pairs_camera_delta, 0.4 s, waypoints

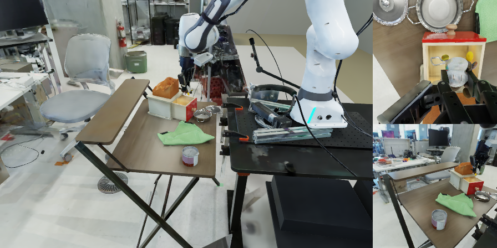R -1 -186 1250, -4 83 55, -46 47 -75, 30. Camera 675, 0 -85 -53

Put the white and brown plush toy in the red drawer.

position x=-7 y=+46 z=+27 rotation rx=+0.2 ry=+0.5 rz=+0.2 grip=-30
